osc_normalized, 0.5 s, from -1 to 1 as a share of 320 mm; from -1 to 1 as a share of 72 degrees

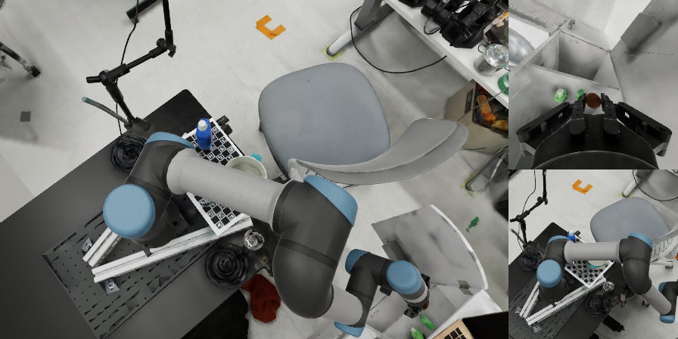R 493 -673 32, 22 -54 -81, 93 37 0, 30. Camera 157 -263 1160, 16 21 -97, 79 -61 0

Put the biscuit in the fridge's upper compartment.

[0.018, -0.043, -0.004, 0.000, 0.000, 0.000, 0.54]
